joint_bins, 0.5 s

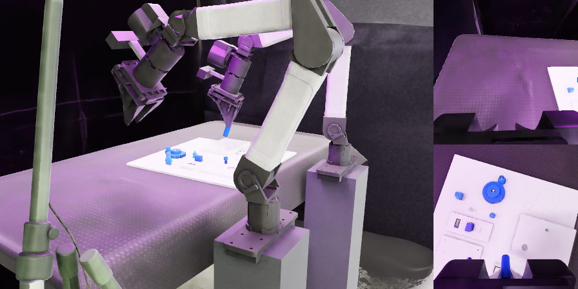R joints 17 90 70 -46 1 0, 314 -157 116, 39 11 -92, 29 -96 1, 13. L joints 5 65 60 -36 4 3, 311 266 199, 75 -1 -67, 0 -100 1, 28. Camera -328 951 382, 51 -82 -25, -85 -53 0

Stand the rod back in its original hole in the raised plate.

107 140 123 148 128 130 0 128 128 128 128 128 128 94
